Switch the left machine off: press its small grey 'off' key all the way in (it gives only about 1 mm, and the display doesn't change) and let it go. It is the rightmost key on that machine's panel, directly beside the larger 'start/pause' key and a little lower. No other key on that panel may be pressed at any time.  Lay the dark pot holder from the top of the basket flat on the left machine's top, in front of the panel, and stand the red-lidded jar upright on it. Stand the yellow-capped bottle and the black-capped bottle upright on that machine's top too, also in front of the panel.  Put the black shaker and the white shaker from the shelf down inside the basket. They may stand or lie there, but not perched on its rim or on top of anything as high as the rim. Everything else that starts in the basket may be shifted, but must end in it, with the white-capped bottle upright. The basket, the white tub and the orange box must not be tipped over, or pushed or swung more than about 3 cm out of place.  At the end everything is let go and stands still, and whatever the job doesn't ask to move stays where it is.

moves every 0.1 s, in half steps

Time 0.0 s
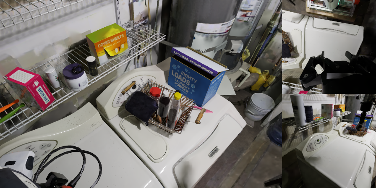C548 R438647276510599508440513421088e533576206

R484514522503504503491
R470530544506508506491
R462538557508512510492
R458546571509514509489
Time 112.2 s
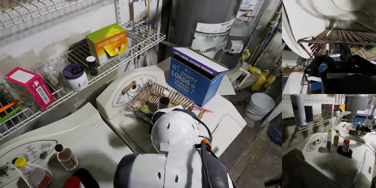C548 R543709394528577557410500544059e514592274

R497432492
R496410487496496499500
R498416475494494500500
R494416464487488500500
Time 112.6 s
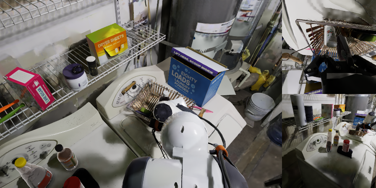C548 R542698398525577558409498541059e519588270

R494438458485490501500
R491442459482484502500
R489456460482484502500
R487450460480480503500
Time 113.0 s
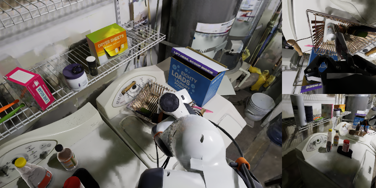C548 R541688397519581556406498534059e523584263

R487462462481482500500
R480454465475476502500
R472446467472468503500
R454430475476466504500
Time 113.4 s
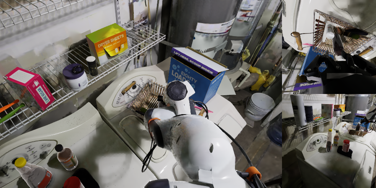C548 R539681395511586550402499522059e525581258

R439416487482466504500
R416412494488468502500
R400410497492468501500
R387416502496470499500
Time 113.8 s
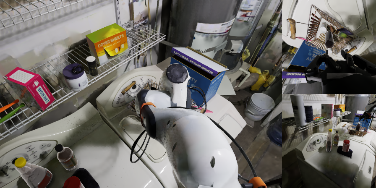C548 R527667397501587549400499504059e523579253

R381420504496470499500
R376424507496470499500
R374426508496470501500
R375426510496470501500
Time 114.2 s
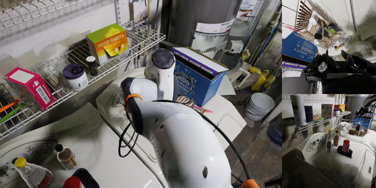C548 R508654400493587550401499488059e520578252

R377426511496470501500
R378426513496470499500
R377428518496470499500
R375432523496468501500
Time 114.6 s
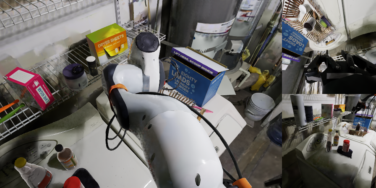C548 R489641402486586549404500472059e518579253

R374436527496468501500
R375436531496468501500
R375436531496468501500
R373434532498468501500
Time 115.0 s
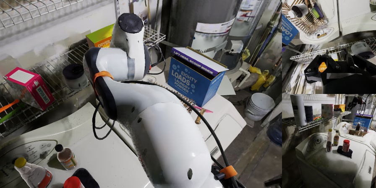C548 R471629405477585547410500456059e516582258

R372434532498468501500
R372434534498468501500
R373434536497468499500
R413458531497478497500
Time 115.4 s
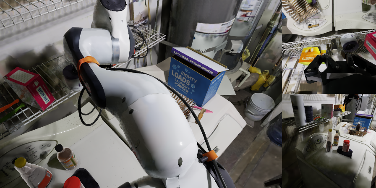C548 R452617407467584544419499442059e512587267

R452484527497490497500
R484504520496498495500
R496512512496500493500
R497512505496500493500
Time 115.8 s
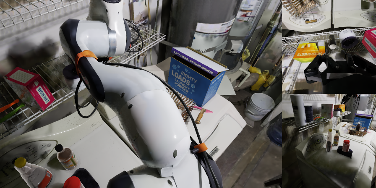C548 R448615411465583543421498439059e511591273

R496510499496500493500
R495508497496502495500
R497506499
R500504500
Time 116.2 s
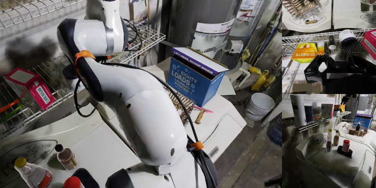C548 R447616410467585541422499438059e510592274

R504502501
R504502501
R504502499
hold
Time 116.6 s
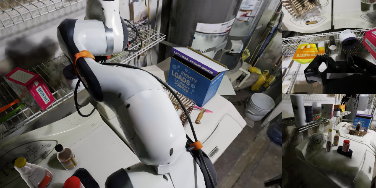C548 R448616411468585541421499439059e509593274

hold
hold
R494518506500502500500
R486534515500506500500
R478552524502508499500
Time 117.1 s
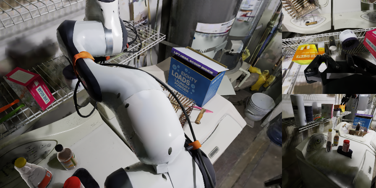C548 R447618411469586541420499441059e509593275

R473560532502510499500
R470564537504512501500
R473564539504512501500
R478552535504508501500
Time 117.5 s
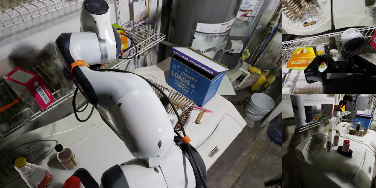C548 R443628415472586542416499445059e506597278

R483542531505504503500
R489526525
R494514521
R497504516
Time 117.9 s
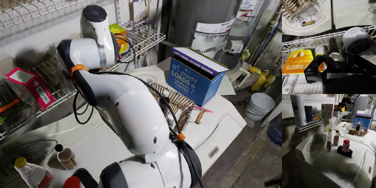C548 R441634418472586543416499446059e505599280

R497498511
R497496511503502501460
R497496511503502501460
R497496509503500501460
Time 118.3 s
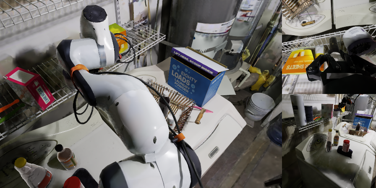C548 R441633418472586543416499446044e505599280

R497498509503500501460
R498500507503500501460
R497500505503500501460
R499500503503500501460
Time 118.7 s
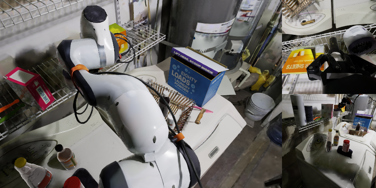C548 R441633419472585544416499447042e505599281

hold
hold
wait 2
R511480484
R524460471
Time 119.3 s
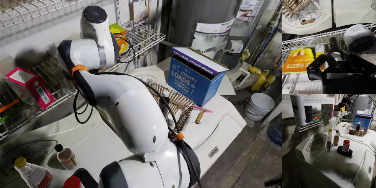C548 R441632420471585545415500447042e505599280

R544458449
R563464429
R566478419
R573492410496496499490
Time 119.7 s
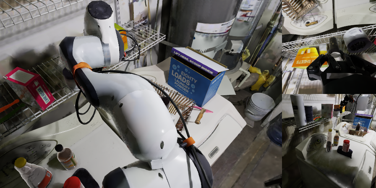C548 R448627415472584546415500448042e508593274

R579504408496496499490
R583512407496496499490
R566512419
R570516432496490499490
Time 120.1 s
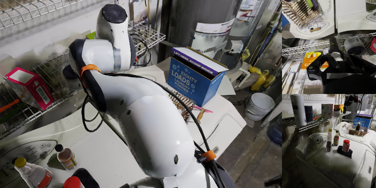C548 R458627407473585545415500448042e513585264

R577520445496486499490
R590522455496482499490
R574518463497484499490
R575518471497484499490
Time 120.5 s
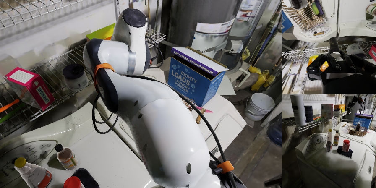C548 R471630404471586543418501443042e516582260

R573520474496482499490
R581522477496482499490
R566516478496484499490
R567516480494484500490
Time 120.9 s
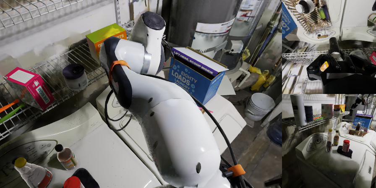C548 R483634405471587541421502438042e519582259

R568516482494480500490
R575520486494478500490
R559516489494482502490
R561516494494482502490
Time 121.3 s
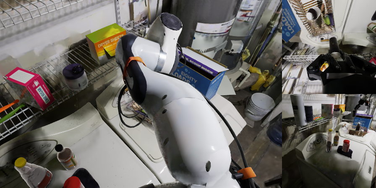C548 R495637404470588537426503433042e521582260

R563518498495480504490
R570518502495478504490
R556510504495482504490
R558510508495482504490
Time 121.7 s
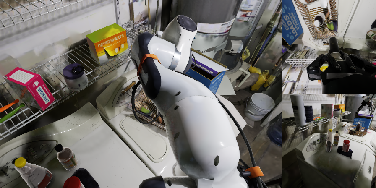C548 R507641404470589533430503429042e524583262

R560510510497480505490
R569512511497478505490
R556508509497480505490
R558508510496480506490
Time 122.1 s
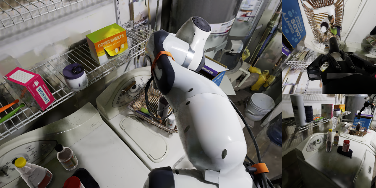C548 R518644405469590530435503424042e528586266

R559508512496478506490
R568510515496478506490
R555506513498482507490
R559508514498482507490
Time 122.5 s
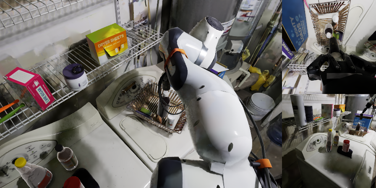C548 R529648407468591526440502420042e532589271

R561510513497480505490
R570512515497478505490
R558508515497480505490
R556520515497480505490
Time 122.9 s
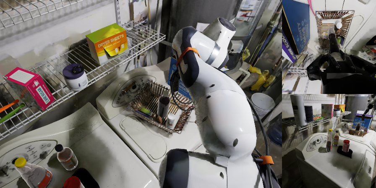C548 R540651408467592522446501416042e536594276

R555534513499480504490
R559546514499478503490
R547536510499482503490
R534546508499486503490
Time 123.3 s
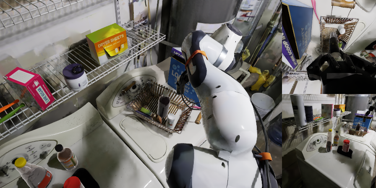C548 R548659410466592519451500413042e540600280

R520558504499490503490
R515572501499492503490
R511558503501494502490
R508566499503494503490
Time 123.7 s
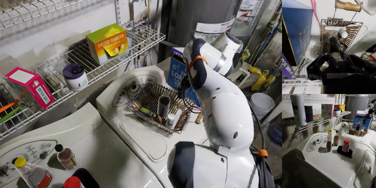C548 R551669410465592517453499412042e542604283

R503572497503496503490
R500580494
R496564493
R494566494503496503490
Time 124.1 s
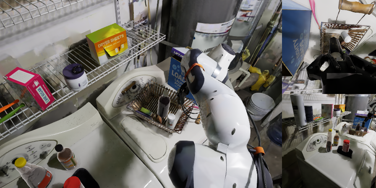C548 R552682411466592517453499412042e542605284

R494566494504496505490
R492566494504496505490
R491562497504496505490
R489552497504496507490
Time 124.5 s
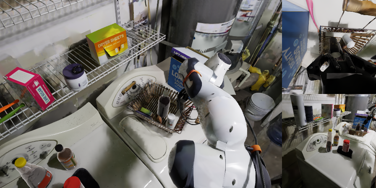C548 R553693410467593517454499411042e543607286

R487540500504496507490
R485528501504498507490
R485520501504498507490
R484514501504498507490
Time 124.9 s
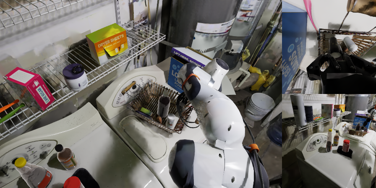C548 R553699410467593516454499411042e543609287

R484512501504496507490
R484510501504496507490
R484512501504498507490
R484510503504498507490
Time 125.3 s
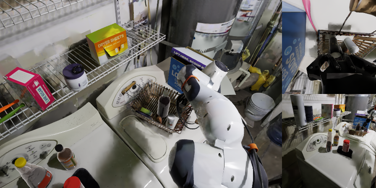C548 R553702410467593516454499411042e543610287

R484506501504498507490
R484500503504498507490
R484496501504498507490
R484494501504496507490
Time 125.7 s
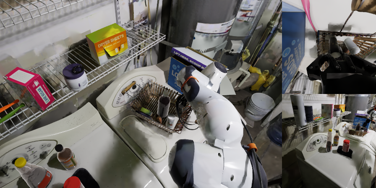C548 R553703410467593516454499411042e543610287

R484492501504496507490
R485492501504498507490
R489494499504498507490
R493496498
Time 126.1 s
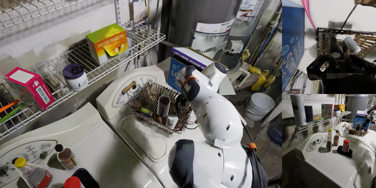C548 R551703410465592518455499411042e543610287

R497496497
R501494496
R503494495
R503494495
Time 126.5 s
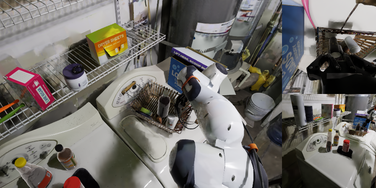C548 R551702410464591518455500411042e544610287

R501496496
R499496496
hold
hold
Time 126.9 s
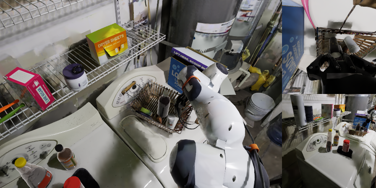C548 R551702410463591518455500411042e544609287

hold
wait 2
R501518502
R501534502
R501538504
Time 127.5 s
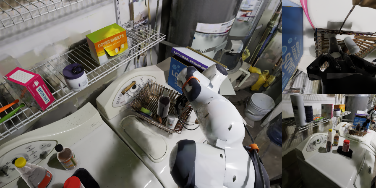C548 R551703409464591518455499411042e544609287

R502536506
R501530508
R501524510
R502518512
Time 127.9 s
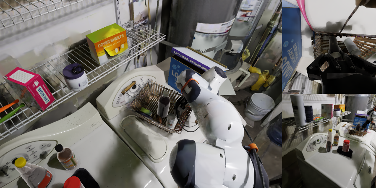C548 R551707408464592518455499411042e544610287

R500514513
R500512513500500500516
R500512513500500500516
R500512513500500500516
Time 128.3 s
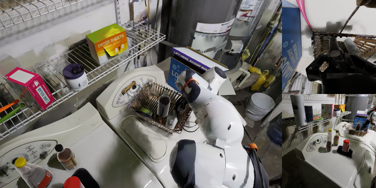C548 R551707408464592518455499411052e544610287

R500512513500500500510
R500510513
R502508512
R502504512
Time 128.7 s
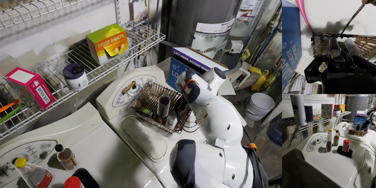C548 R551708409463591517455499411058e544611288

R501502510
R500500506
hold
hold
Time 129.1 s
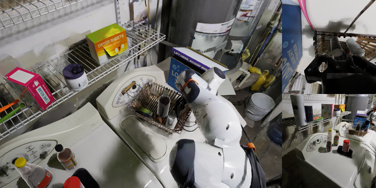C548 R551708411463591518455500411058e544612288

R501498496
R503468495
R504438492
R505398490
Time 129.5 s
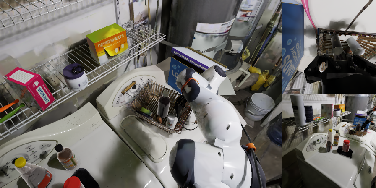C548 R551705412463591519455501411058e544611288

R505370484
R506354473
R505350465
R501362451493508498500
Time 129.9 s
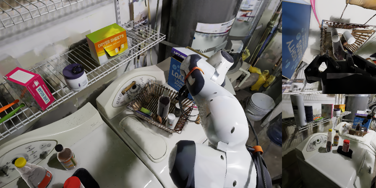C548 R551684412463591520455501411058e543606284

R497376440492512496500
R491394423489526493512
R486408408487536492512
R477420387484544490519
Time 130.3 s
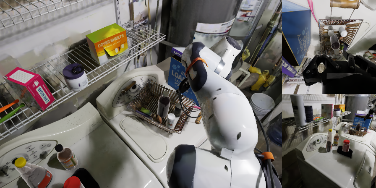C548 R549666407466591522445500417069e539596277

R472426377484548489510
R469432369487550487518
R468436365487552487509
R480460389492538488508
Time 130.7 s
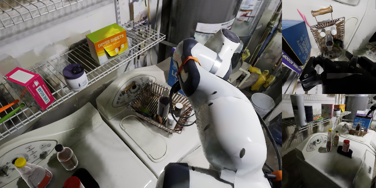C548 R544654395474594523427497431088e532585264

R491484417495524491500
R504504444496514493500
R510516461496508495500
R512518473498506494500
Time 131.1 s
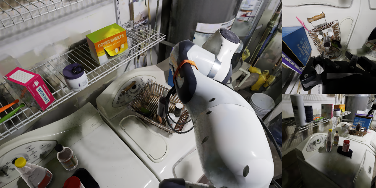C548 R543652389477594523423497436087e529581256

R510514478498506494500
R503508478
R498502482
R498498488
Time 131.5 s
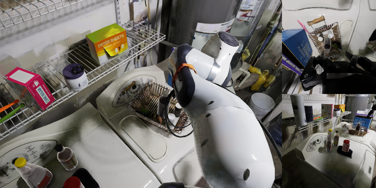C548 R543653386479595523422498438087e529580255

R498500494
hold
R501502504
R502502506
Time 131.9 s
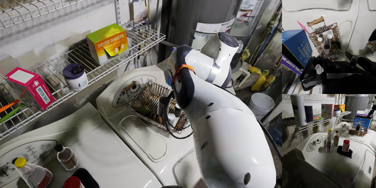C548 R543653385479595523422498438087e528580253

R502502506
R500502506
R500502506
R500502506
R500502506
R502502506
R502500506
R502500506
R501498504
R501496504
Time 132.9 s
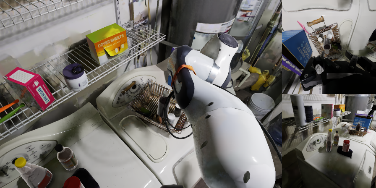C548 R543654386479595523422498438087e528580254

R501496504
hold
hold
hold
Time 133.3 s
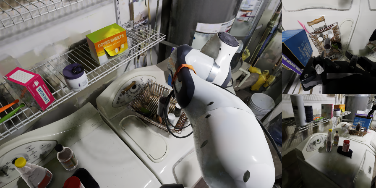C548 R543653386479595524422498438087e528580254

hold
hold
hold
hold
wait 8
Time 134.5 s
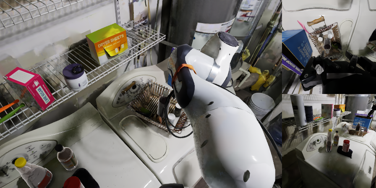C548 R543653386479595523422498438087e528580254

done
